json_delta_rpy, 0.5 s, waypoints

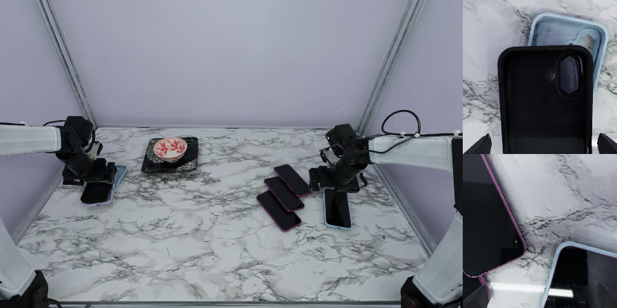R 358 -303 51, 34 8 -94, 2 -100 -8, 89. L 386 414 49, 33 5 -94, 9 -100 -2, 91. Camera -180 -1 645, 76 -1 -65, 0 -100 1

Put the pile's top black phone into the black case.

{"right": {"position": {"x": 43.3, "y": 48.3, "z": 9.5}, "rotation": {"roll": 2.4, "pitch": -8.6, "yaw": 17.5}, "grip": 0.95}, "left": {"position": {"x": 3.9, "y": -0.8, "z": -6.3}, "rotation": {"roll": -0.6, "pitch": -0.9, "yaw": -0.1}, "grip": 0.97}}
